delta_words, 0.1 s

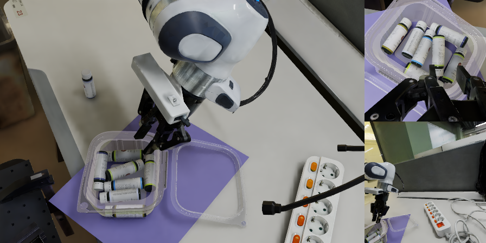R -71 766 569, -53 83 -17, -49 -14 86, 30. Camera 864, 0 78 63, 100 0 0

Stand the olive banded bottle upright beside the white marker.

R left 1 down 2 near 1 tipaway 0 open 1
